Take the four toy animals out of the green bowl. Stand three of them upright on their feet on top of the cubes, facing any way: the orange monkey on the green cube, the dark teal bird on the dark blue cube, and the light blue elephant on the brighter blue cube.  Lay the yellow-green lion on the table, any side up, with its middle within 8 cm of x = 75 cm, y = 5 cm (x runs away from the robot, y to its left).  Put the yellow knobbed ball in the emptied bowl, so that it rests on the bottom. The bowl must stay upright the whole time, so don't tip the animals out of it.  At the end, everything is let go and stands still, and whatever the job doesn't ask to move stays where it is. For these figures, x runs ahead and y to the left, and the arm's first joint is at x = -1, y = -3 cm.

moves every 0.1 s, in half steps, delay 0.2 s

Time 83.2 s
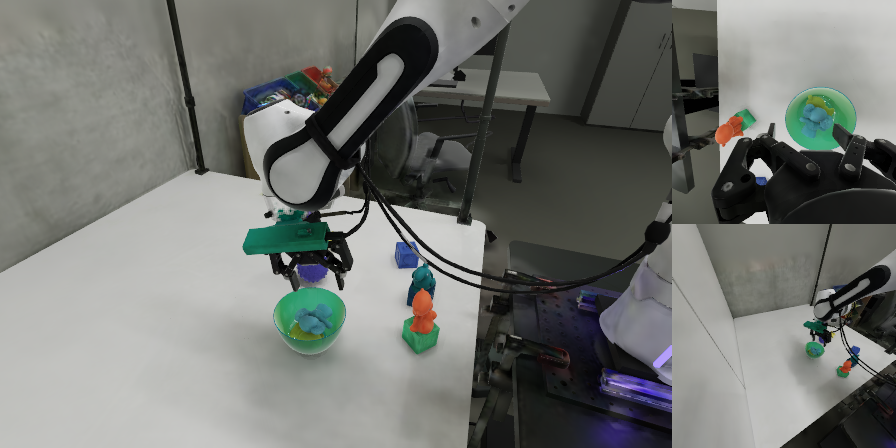C532 R492621377521598493405522524088e570486352

R469510502541534514500
R475528507538530512500
R482542514532524509500
R488544519523516507500
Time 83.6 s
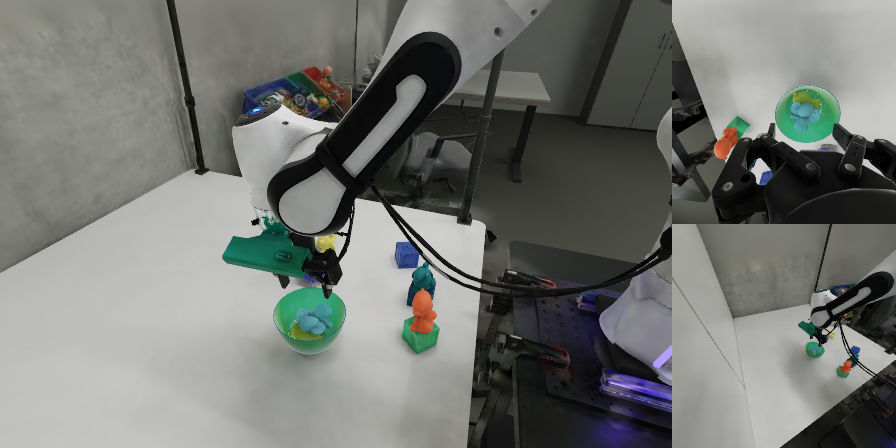C532 R487620375515598509410509543088e570486344

R493538520517510505500
R493528520513508503500
R493518517510506504500
R490514515510504504500
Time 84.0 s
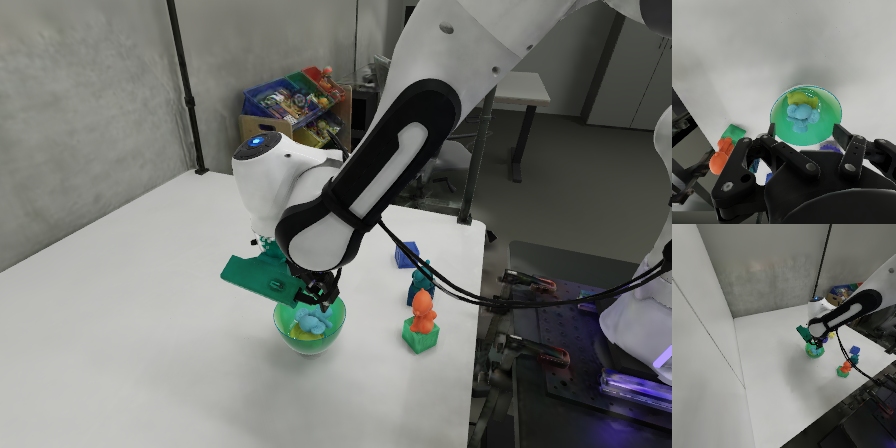C532 R486628376514597518414503551088e567490339

R489512512509502505500
R489514509509502505500
R491512508507502504500
R492508506509502502500
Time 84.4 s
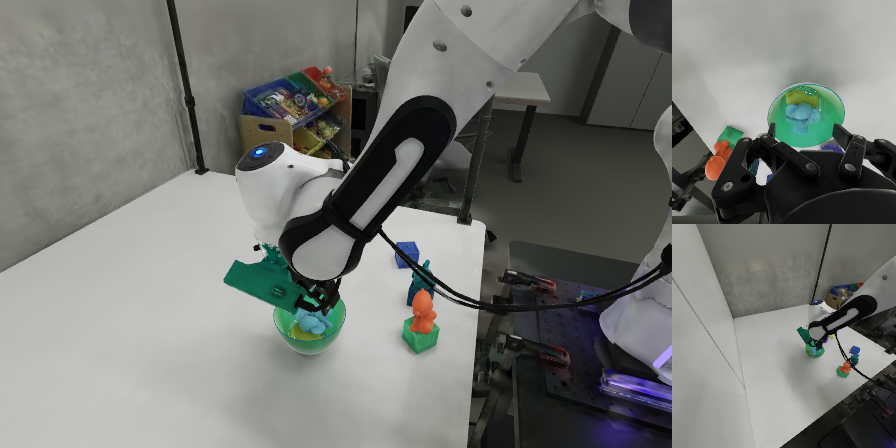C532 R486630378513597519415501552088e566492339

R492502506506502502500
R490498505506502502500
R489496506506502502500
R489496506506502502500
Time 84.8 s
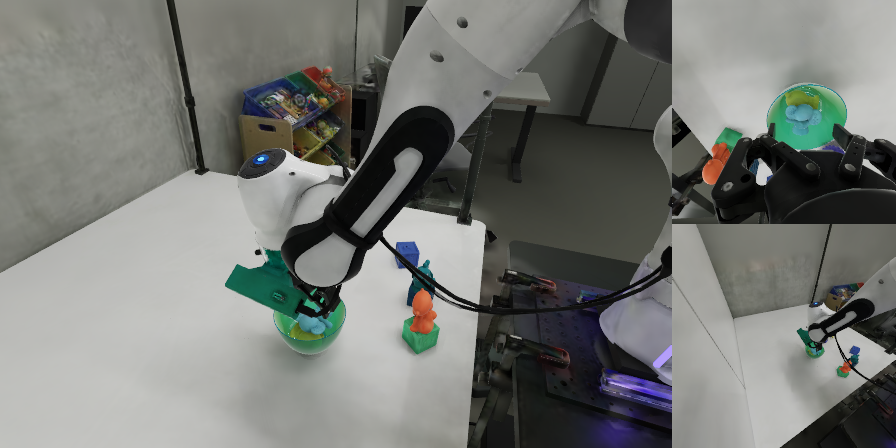C532 R487632378513597520415501553088e566493339

R489496506506500502500
R489496504
R493498502
R496500502
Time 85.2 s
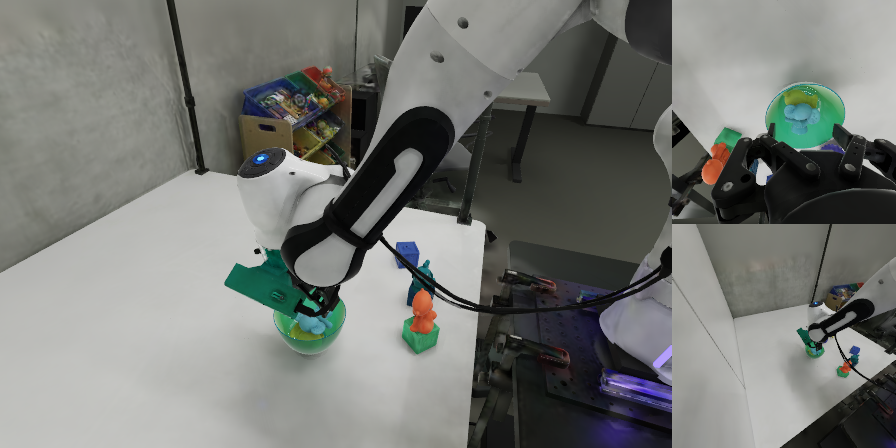C532 R486632378512597521415499553088e566493338

hold
hold
hold
hold
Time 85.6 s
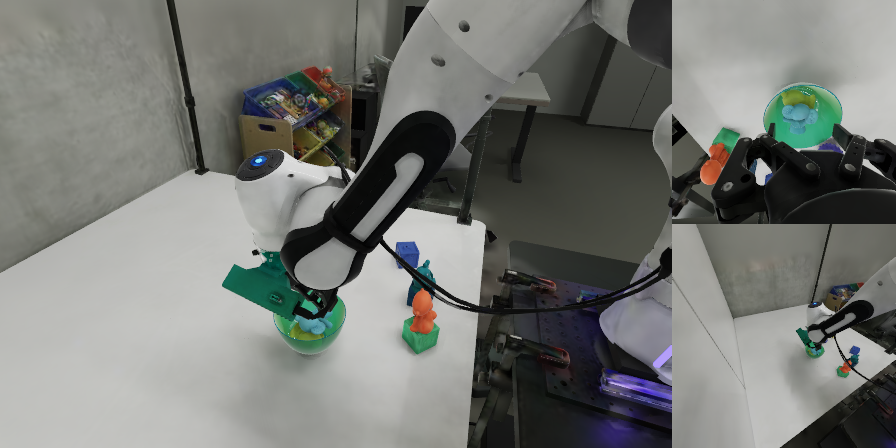C532 R485632379512597522415498553088e565494337

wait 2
R499526507
R499552513
R499550513
R499562513
R501562508
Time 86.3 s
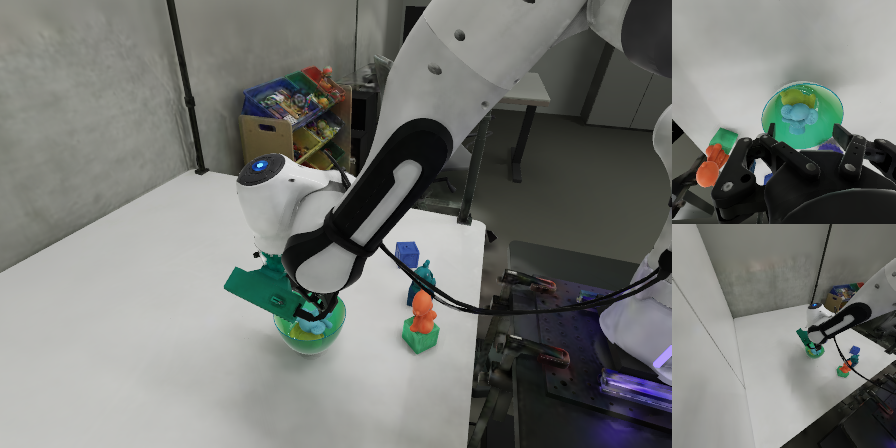C532 R486635381512596524415498552088e564496337

R497554503494502500500
R499550502493502502500
R497544497493502502500
R497538495492502503500
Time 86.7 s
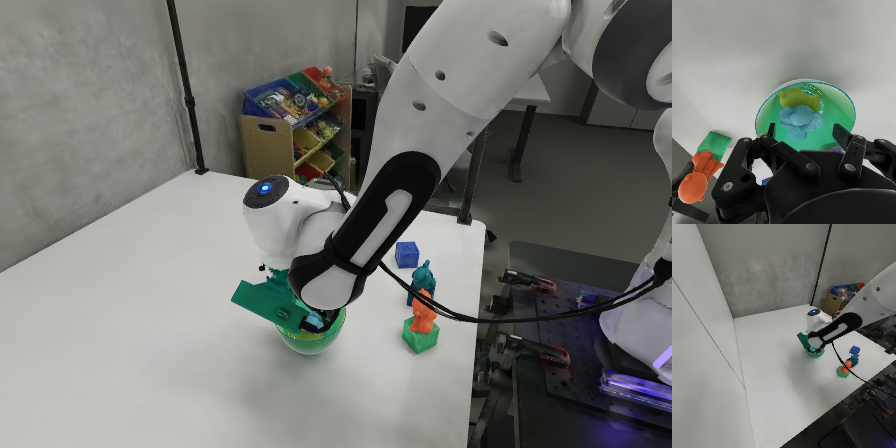C532 R487643383513596526415497552088e561501337

R497532492490502502500
R497528492492502501500
R497524492492502501500
R497524492492502501500
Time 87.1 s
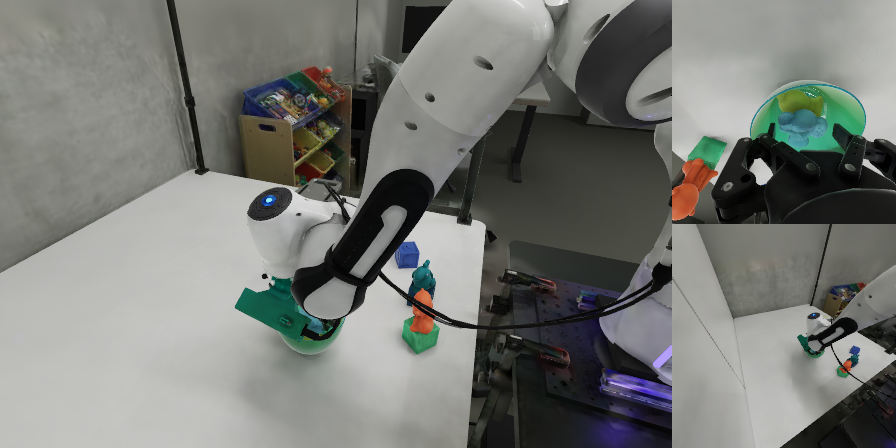C532 R487647384512596526415497552088e560504338

R498522490490502502500
R498522490490502502500
R498522490490502502500
R498516490490502502500
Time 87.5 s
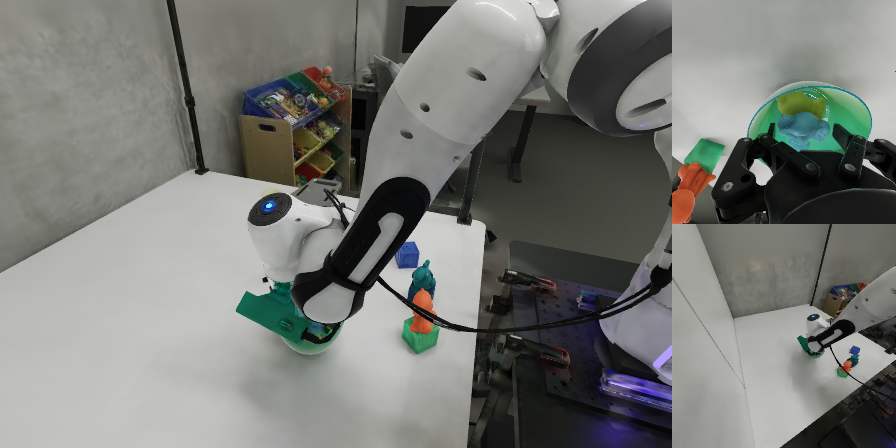C532 R487650385513596526415497552088e559506338

R496512489492502501500
R496510489492502501500
R496508489492502501500
R498508487492502501500
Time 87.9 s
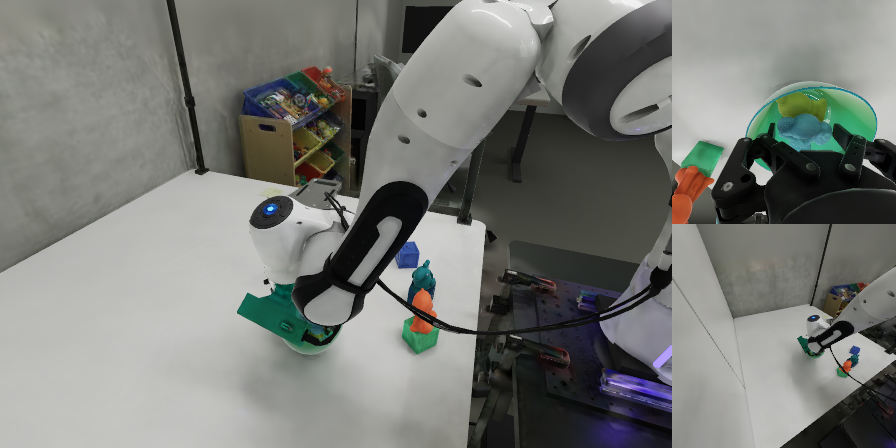C532 R487651385513596526415497552088e558507339

R499506489492502501500
R499506492493500502500
R500504494
hold
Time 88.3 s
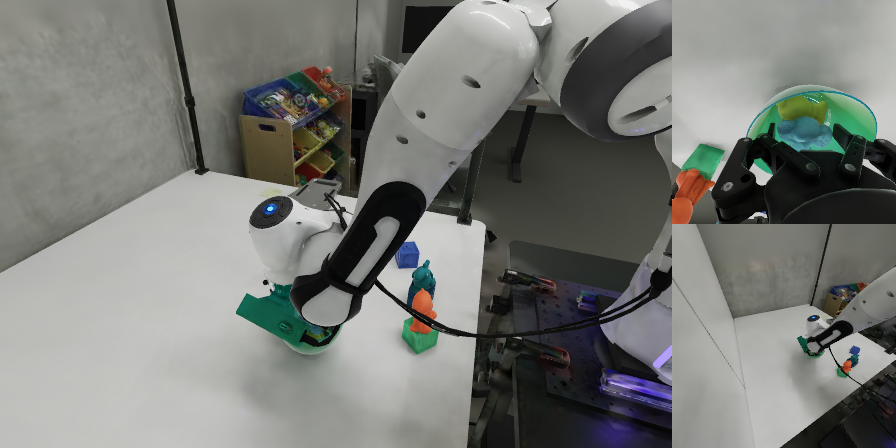C532 R487651384512596523415498553088e558507339

hold
hold
hold
hold
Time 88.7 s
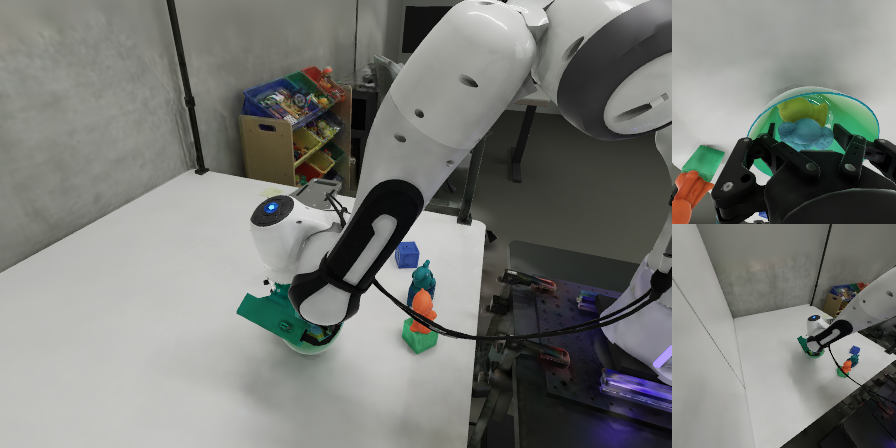C532 R487652383512597522415498553088e558507340

hold
hold
R503498500500500500460
R503498500500500500460
R503498500500500500460
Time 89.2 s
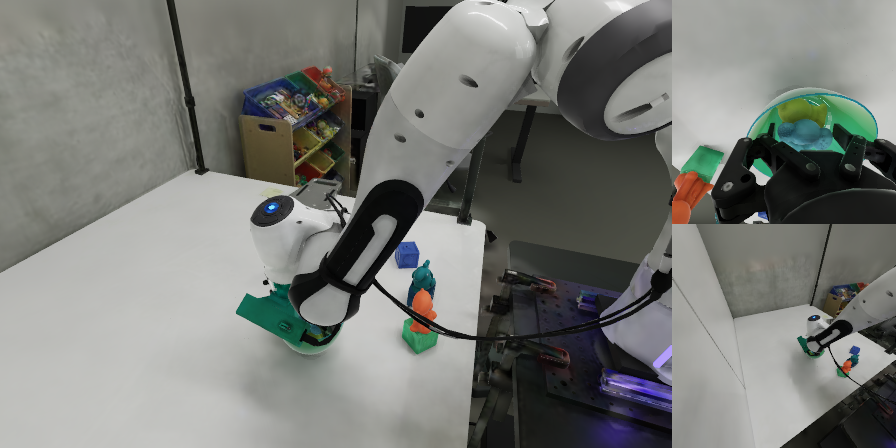C532 R486652383512597522415498553085e558507340

R503498500500500500460
R504500501500500497460
R504500501500500497460
R508474499500500497460
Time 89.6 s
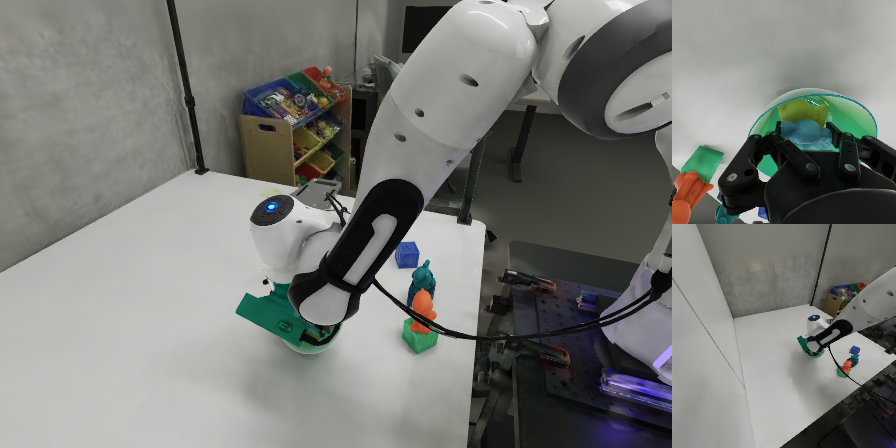C532 R486652383511597522415498553070e558507340

R513448501
R514414499
R516386500
R527370505496498499490
